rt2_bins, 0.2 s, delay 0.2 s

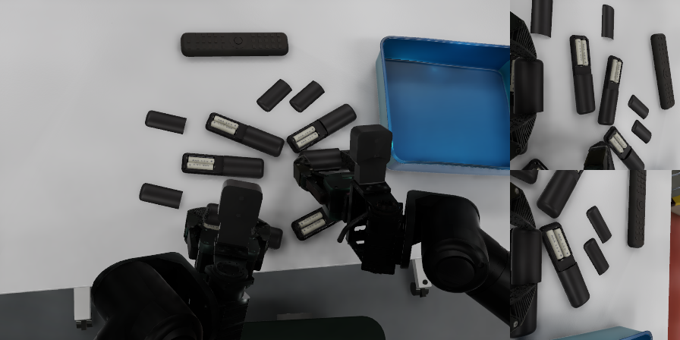R 463 -39 28, 70 5 -71, 7 -100 0, 65. L 361 129 45, 61 -13 -78, -21 -98 0, 65. Camera 161 220 872, 31 -16 -94, -6 -99 14

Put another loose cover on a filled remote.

0 128 128 127 128 128 128 54 128 128 129 128 128 129 92
